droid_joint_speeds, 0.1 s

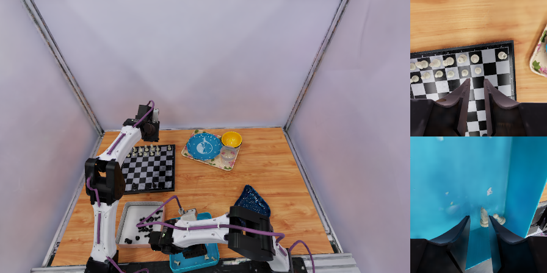R joints 80 119 83 -73 17 77, 69 -18 33, 24 -35 -90, 6 -92 38, 27. L joints -11 130 121 -42 -4 -5, 560 207 135, 62 -5 -78, -8 -100 0, 20. Camera -108 -16 886, 67 -4 -74, -4 -100 1

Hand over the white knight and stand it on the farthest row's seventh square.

[-0.07, -0.62, -0.76, 0.91, -0.19, -0.40, 0.68, 0.00, 0.00, 0.00, 0.00, 0.00, 0.00, 0.77]
